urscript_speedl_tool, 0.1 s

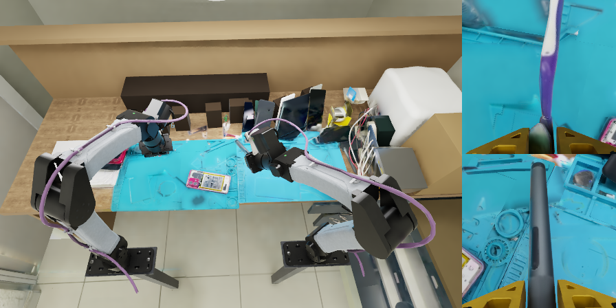R 75 733 450, -29 78 56, 90 2 43, 15. L -252 727 475, -9 95 29, 97 3 23, 12. Camera 850, 0 84 54, 100 0 0

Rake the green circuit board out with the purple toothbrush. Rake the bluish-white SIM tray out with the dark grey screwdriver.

speedl(in_tool([0.089, -0.096, 0.044, -0.35, -0.23, 0.34]), a=5) # right
rq_move(255) # right
speedl(in_tool([-0.008, -0.001, -0.008, 0.00, 0.00, 0.00]), a=5) # left
rq_move(255) # left
